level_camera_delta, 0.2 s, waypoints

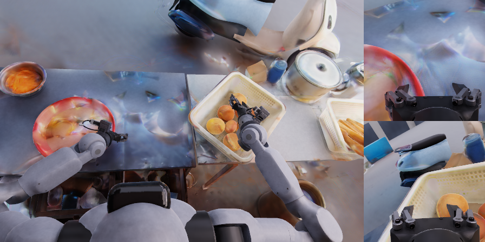R 404 846 627, 8 44 89, 89 38 -27, 69. L -153 1067 520, 20 76 61, 95 1 -32, 90. Camera 1096, 14 86 49, 99 -16 0

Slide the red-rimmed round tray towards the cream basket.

R517496514493502502499 L541500501500505499500
